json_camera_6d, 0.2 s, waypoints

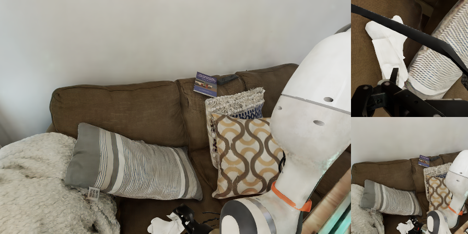R 14 354 535, -49 18 85, -34 -94 0, 87. Camera 947, 5 -82 -57
{"arm": {"position": [0.014, 0.354, 0.535], "rotation": [-0.798, 0.293, -0.526, -0.345, -0.939, 0.001], "gripper": 0.087}}

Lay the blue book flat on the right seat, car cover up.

{"arm": {"position": [0.016, 0.356, 0.540], "rotation": [-0.819, 0.287, -0.497, -0.334, -0.943, 0.006], "gripper": 0.088}}
